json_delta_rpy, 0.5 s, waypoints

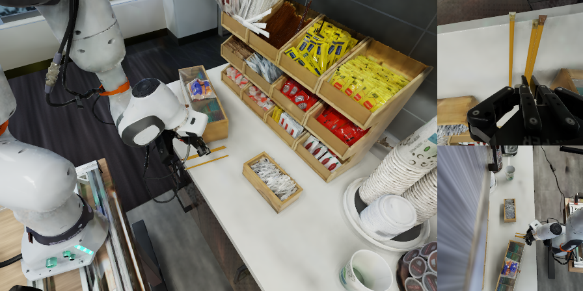R 432 86 34, 40 -6 -91, 11 99 -2, 11. Camera 226 -392 708, 29 55 -78, 88 -47 0

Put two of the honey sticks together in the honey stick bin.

{"arm": {"position": {"x": 30.2, "y": 4.7, "z": 121.3}, "rotation": {"roll": -0.6, "pitch": -12.3, "yaw": 17.9}, "grip": 0.00}}
